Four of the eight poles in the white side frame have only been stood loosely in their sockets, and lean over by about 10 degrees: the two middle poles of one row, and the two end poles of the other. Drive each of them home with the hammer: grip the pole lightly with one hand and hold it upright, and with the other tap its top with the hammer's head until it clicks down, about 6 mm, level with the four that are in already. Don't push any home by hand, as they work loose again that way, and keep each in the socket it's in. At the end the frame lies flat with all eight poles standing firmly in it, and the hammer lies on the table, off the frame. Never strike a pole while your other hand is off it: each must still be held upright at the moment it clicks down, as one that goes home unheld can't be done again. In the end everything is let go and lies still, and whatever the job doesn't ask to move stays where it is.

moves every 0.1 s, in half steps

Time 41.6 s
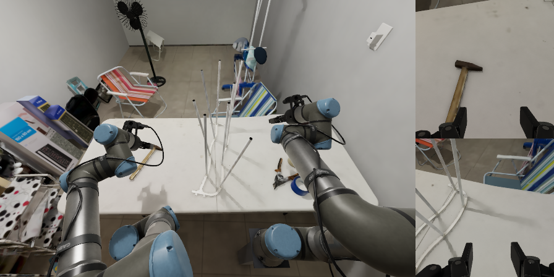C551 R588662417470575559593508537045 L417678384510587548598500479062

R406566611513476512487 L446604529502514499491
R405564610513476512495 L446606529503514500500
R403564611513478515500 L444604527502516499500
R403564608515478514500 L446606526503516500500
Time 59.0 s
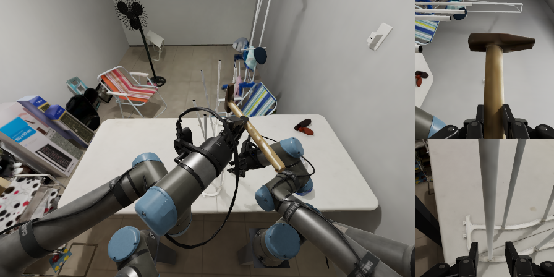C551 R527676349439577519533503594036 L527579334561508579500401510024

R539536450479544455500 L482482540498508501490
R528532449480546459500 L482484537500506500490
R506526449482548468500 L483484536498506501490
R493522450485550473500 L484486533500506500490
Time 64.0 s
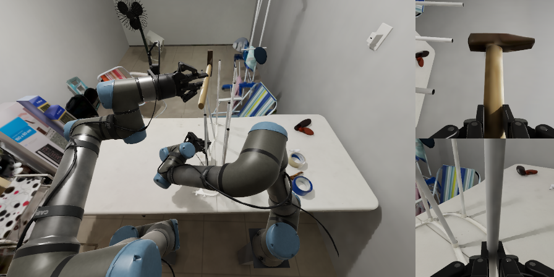C551 R504701409571542556562500422012 L501577384589510544505401512024

R516498510491500511500
R514498507494500508500
R507498502
R504498502
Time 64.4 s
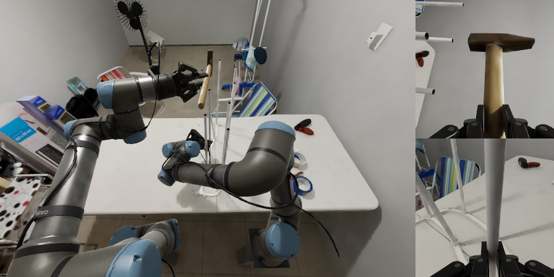C551 R505701410569548555563500422012 L501577384589510544505401512024

R502500499
hold
R502502499 L500580506
R502504499 L499660511
R502512499 L500650506
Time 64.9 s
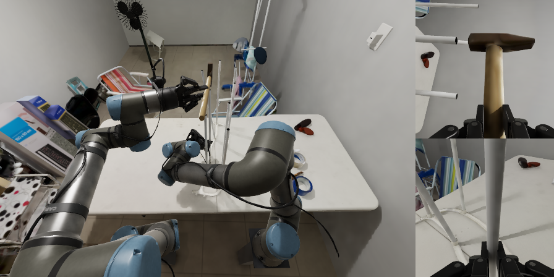C551 R505702410569548555562500422012 L501593385589510544505401512025

R502518499 L500570497
R503514500 L500512494499500498475
R502508499 L499508498499500498475
R502504499 L500460503500500500475
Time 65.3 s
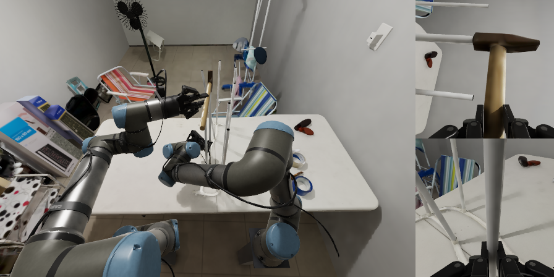C551 R505703410569548555562500422012 L501598385589510544505401512025

L500418506
L500394503
L500410500
L500448497
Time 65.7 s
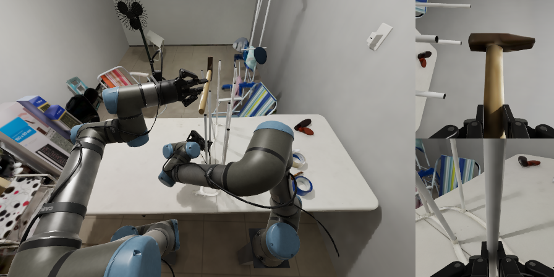C551 R505703410569548555562500422012 L501582385589510544505401512024

L499476498
L499500498
hold
hold
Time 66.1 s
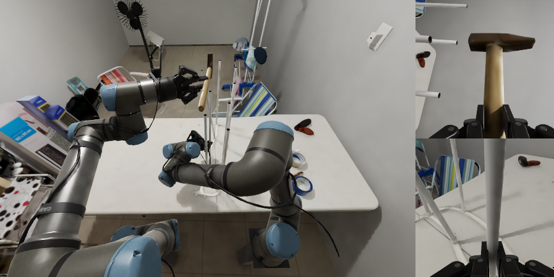C551 R505703410569548555562500422012 L501580385589510544505401512024

hold
R500500500500502500524 L500500500
R500500500500502500524
R486498493497502503523 L504498507
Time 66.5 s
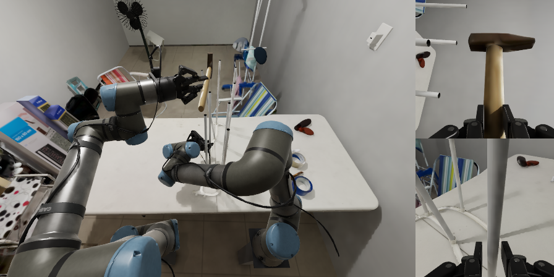C551 R506704410569548554562500421031 L501580385589510544505401512024

R474494485495502504509 L506498516
R453488485492504507500 L509494529500498503490
R441486488490504506500 L512492538
R435484511490502506500 L514492546498498504490
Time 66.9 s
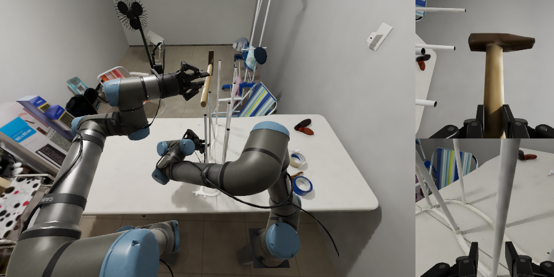C551 R498702408568553550560498420036 L502580391589511545506401512024

R439482527490500506500 L512494550
R452478561491496505500 L514494559498500504490
R464474577488496505500 L515494569
R496472605489494502500 L520494584500504503490
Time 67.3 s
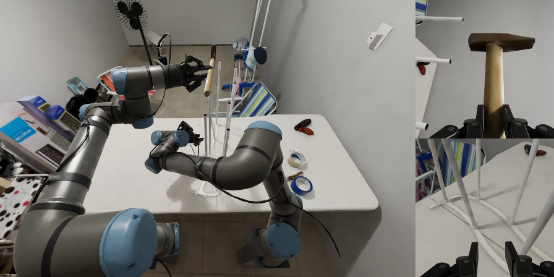C551 R489698419566558548562494422036 L505578402588513545508401513024

R522470619487496501500 L518494593498508501490
R551482620491500492500 L515494590499514498490
R562492611494504487500 L510494581500520494490
R553500576495504486500 L503496556502520493490
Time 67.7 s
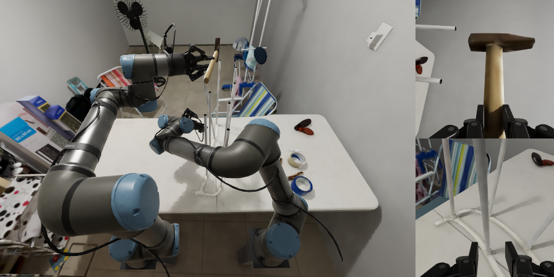C551 R498696439569558544561486422036 L507578417592512536508401512024

R540500552496504490500 L497498540502518493490
R517500522 L498500515502510496490
R508500512 L499500508
hold
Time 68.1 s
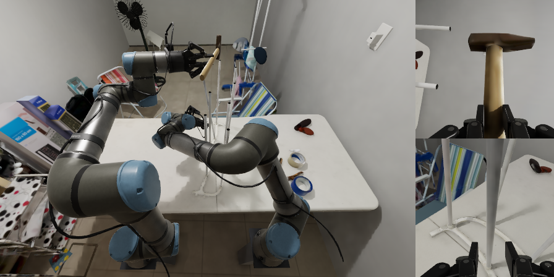C551 R501696443571556542560483422036 L507577421595509531506401511024

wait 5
R508500506
R519500513
R528500520
R533500522
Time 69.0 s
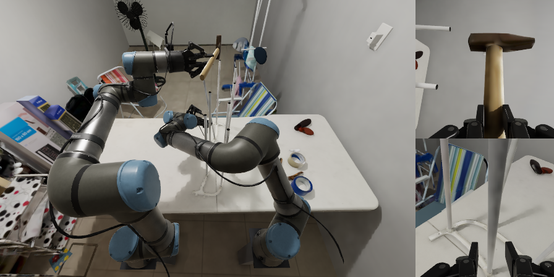C551 R504696446571556542560483422036 L507577421595509531506401511024

R528496520
R526496517
R518496511
R512498508
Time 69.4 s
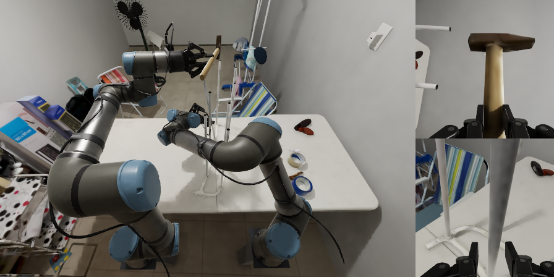C551 R508696449571556542560483422036 L507577421595509531506401511024

R505498503501498502488
R504498502501498502488
R506498500500500500477
R504496502500500500487
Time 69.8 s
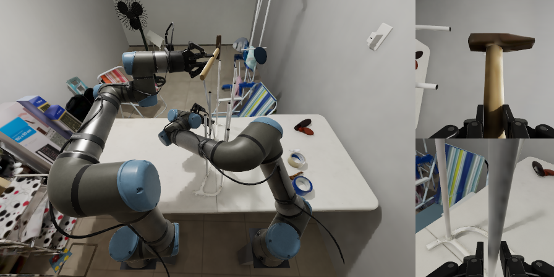C551 R509696449571556543560484422018 L507577421595509531506401511024

R507496499501500502489
R507498496502500506500
R518496490506500510500
R522496486509500516500
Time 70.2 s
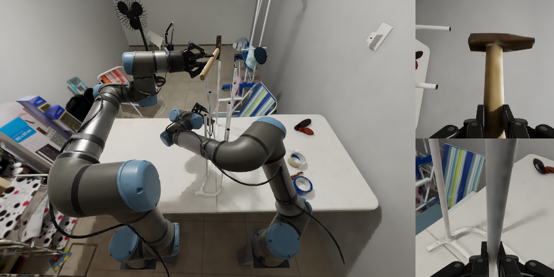C551 R511695449568558545561488422012 L507577421595509531506401511024

R527496485510500518500
R525496486510502518500
R519496489506500513500
R515498492505500509500
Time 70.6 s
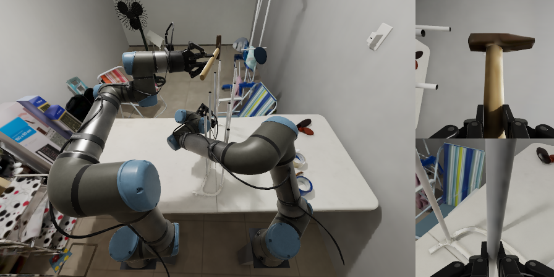C551 R514695446563561548561499421012 L507577421595509531506401511024

R507498496
R504498499
hold
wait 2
R502500499 L497578500
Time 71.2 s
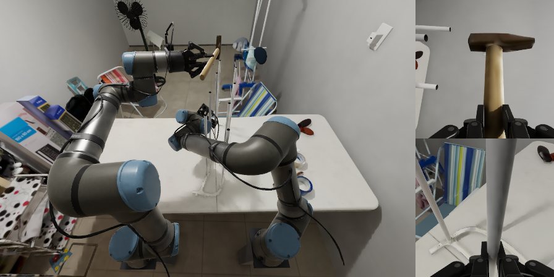C551 R515695446562562548561500421012 L507578421595509531506401511024

R502502499 L496656501
R502510499 L494646500
R500514500 L495570497
R500512500 L497514497498500501475
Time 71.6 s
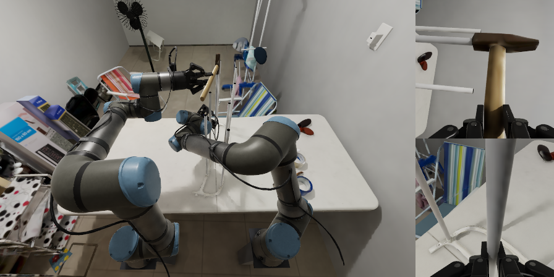C551 R515696446562562548561500421012 L507598420595509530506401511025

R500508500 L499508498498500501475
L500462503500500500475
L500420506
L500396503
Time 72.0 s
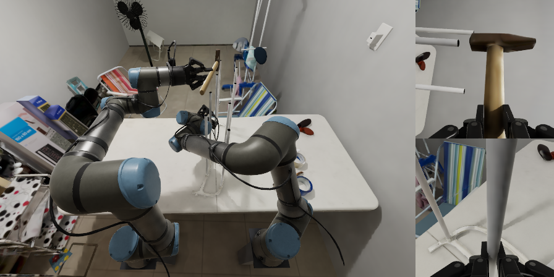C551 R515697446562562548561500421012 L506590421595509531506401511025

L502406499
L502446496
L500476497
hold
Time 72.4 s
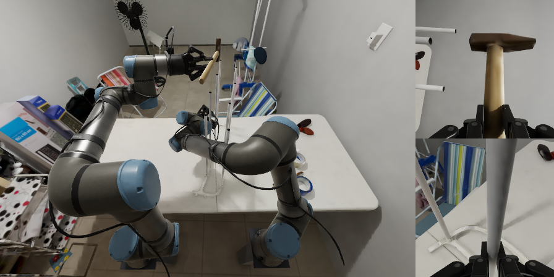C551 R515697446562562548561500421012 L507581421595509530506401511024

hold
hold
R500500500500500500524
R500500500500500500524
R497500497498502501522 L486504502502494506490
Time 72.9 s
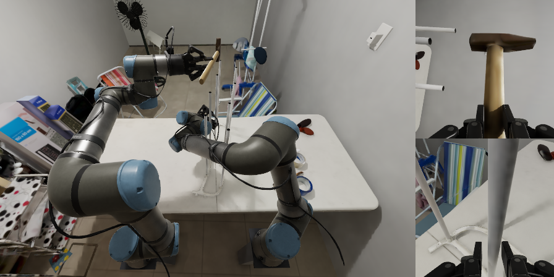C551 R515697446562562548561500421031 L506581421595509531506401511024

R495500497498502501509 L473510505505488509490
R486502491495504504500 L432528514513476521490
R483502486494504505500 L402542519519470528490
R474502485492506507500 L370560521522470537490
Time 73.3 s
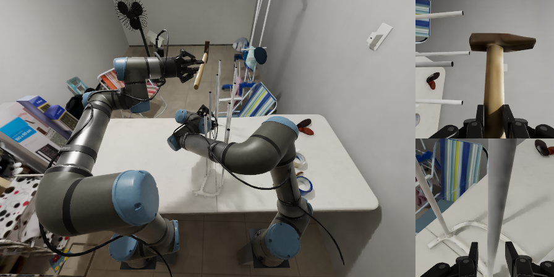C551 R513697444562565545559499419036 L493586423587519545519402504024

R472502490494506505500 L363568519521476540490
R471502494495506504500 L357576516519482540490
R472502495497504503500 L357576513517486538490
R473500497 L356576511513490536490
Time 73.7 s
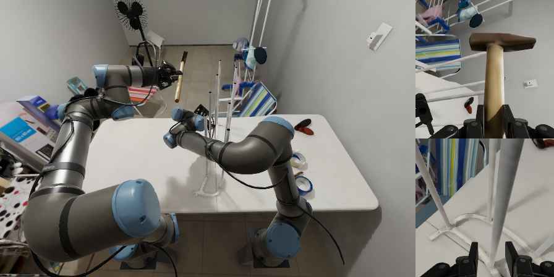C551 R508697443562567541557499418036 L468600426575533557542409496024

R475500498497502503500 L358576510513492536490
R476498497 L361582505512494538490
R476498497 L364588502512496538490
R475496493 L373600494510498539490
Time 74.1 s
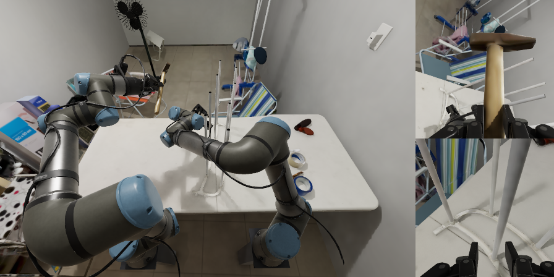C551 R504697443561568540556498417036 L442615427564545563563422492024

R476496491502498499500 L382608489509500537490
R477494488 L399624482507504539490
R477494488 L409632478506506537490
R476492484502498499500 L427642474504506539490
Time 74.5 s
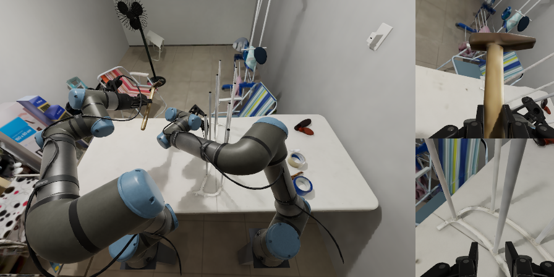C551 R500696441562567541557498418036 L424638424553556564579440487024

R476492484 L435646472505506536490
R477492483503498497500 L450650470502508536490
R479488482 L452652470502510533490
R476486481503498497500 L457654469499512533490
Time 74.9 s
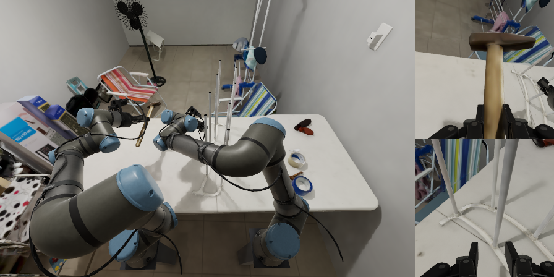C551 R496696438562566542557499418036 L415665418543565562589459481024

R476484481 L457654469499512533490
R476486481503496497500 L460654469496514532490
R477484480 L460654469496514532490
R477486480503496497500 L458654467495516531490
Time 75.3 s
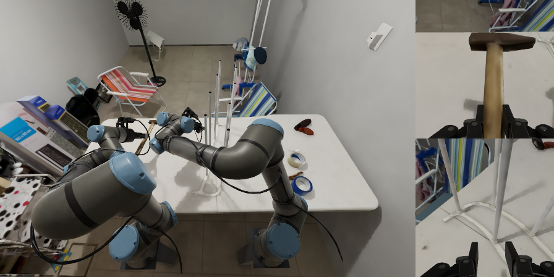C551 R492694435562564545559499419036 L407693412534574558594478473024

R479486479 L460654466497516530490
R477486480503496497500 L461654465495516528490
R479486479 L461654465494518527490
R481486482504496499500 L468632469493516522490
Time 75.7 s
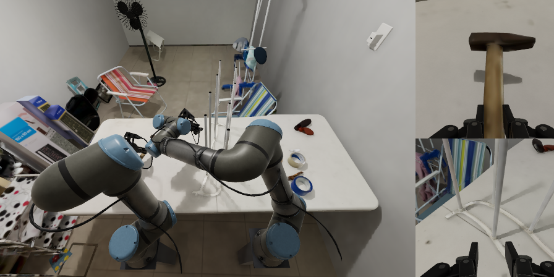C551 R488692431562563547560499420036 L400720406526581552593494464024

R486490483 L472610474495514518490
R489490488 L481576482498508513490
R492494491 L485558486498506510490
R495494494 L491534492498504504490
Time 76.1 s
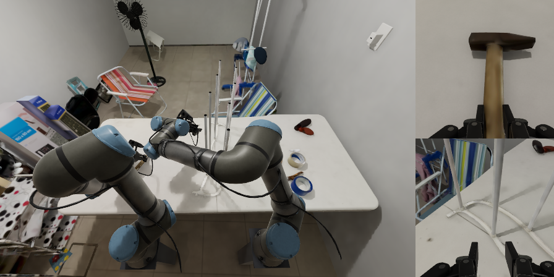C551 R487691429562562548561500421036 L397734403522584549591500458024

R495494497 L493522495
R496494498 L497510497
R496494498 L500504500
R499496498
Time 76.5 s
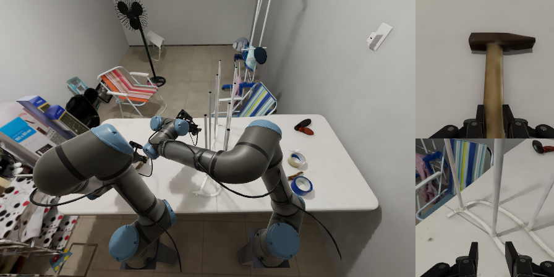C551 R486690429562562548561500421036 L396735403522584549591500458024

hold
hold
L500502500498500501528
L500502500498500501528
L499500498498500501528
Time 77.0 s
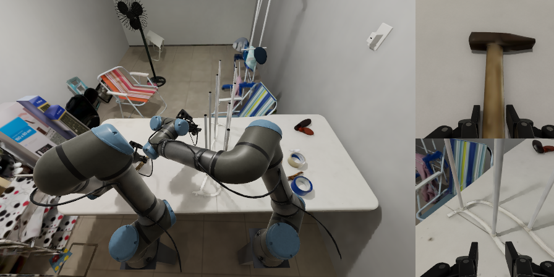C551 R486690429562562548561500421036 L396736403522585548591501458040

L499496498500500500518
L495472491500500500505
L491446484
L486414472
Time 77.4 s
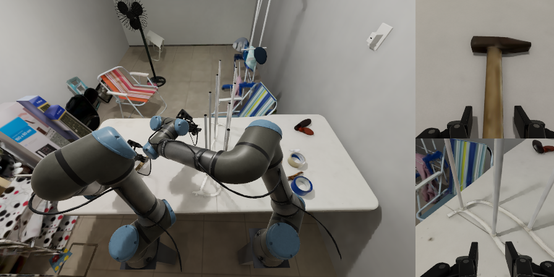C551 R486690429562562548561500421036 L395729401522585548591500458052

L487400466
L486406469
L487422476
L492460488
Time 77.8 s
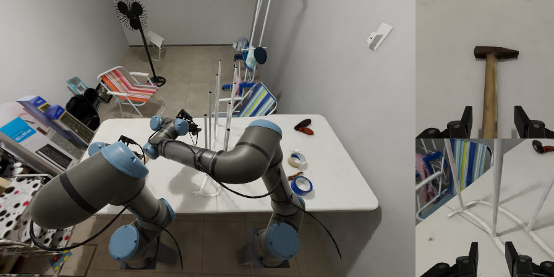C551 R486690429562562548561500421036 L393714396522585548591500458052

L496482495
hold
hold
hold
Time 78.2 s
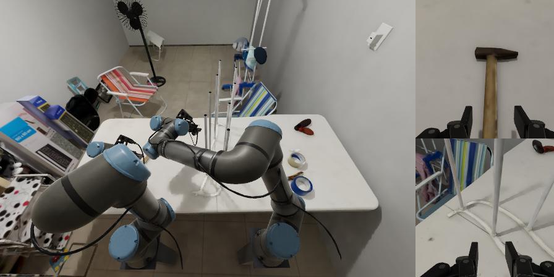C551 R486690429562562548561500421036 L393713395522585548591500458052

hold
hold
hold
hold
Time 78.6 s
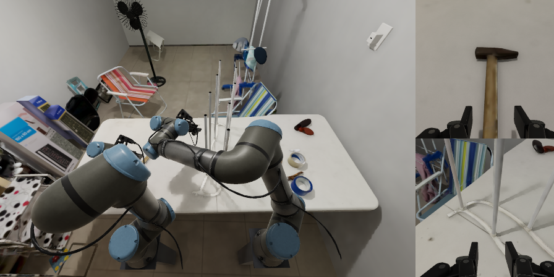C551 R486690429562562548561500421036 L393713395522585548591501458052

hold
hold
hold
hold
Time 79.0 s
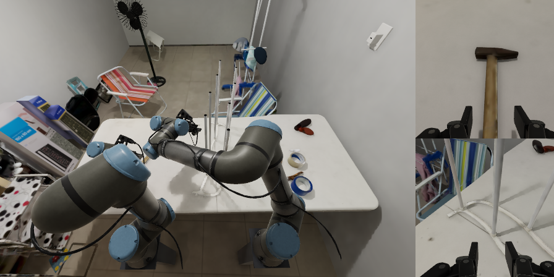C551 R486690429562562548561500421036 L393713395522585548591501458052

done
